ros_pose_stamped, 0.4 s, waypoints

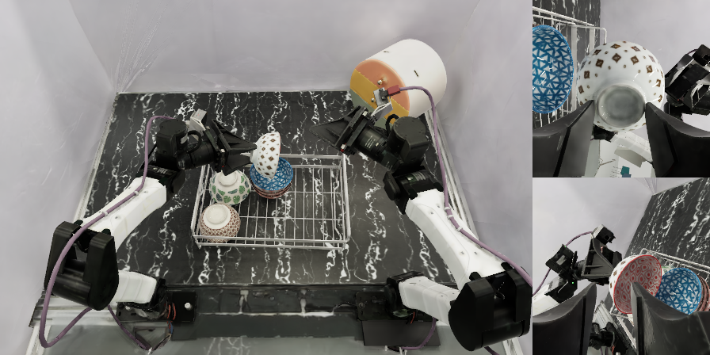R 317 -100 332, 68 73 -1, 41 -40 -82, 36. L 317 66 247, 50 -83 -23, 7 -23 97, 50. Camera -194 8 960, 52 2 -85, 0 -100 -2
right_pose: {position: {x: 0.3165, y: -0.1002, z: 0.3323}, orientation: {x: -0.710, y: 0.049, z: -0.441, w: 0.547}}
right_gripper: {position: 0.0360}
left_pose: {position: {x: 0.3172, y: 0.0657, z: 0.2466}, orientation: {x: 0.763, y: 0.186, z: 0.184, w: 0.592}}
left_gripper: {position: 0.0497}

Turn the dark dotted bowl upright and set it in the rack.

right_pose: {position: {x: 0.3025, y: -0.0545, z: 0.3353}, orientation: {x: -0.707, y: 0.004, z: -0.415, w: 0.573}}
right_gripper: {position: 0.0365}
left_pose: {position: {x: 0.3277, y: 0.0820, z: 0.2783}, orientation: {x: 0.682, y: 0.206, z: 0.189, w: 0.676}}
left_gripper: {position: 0.0363}
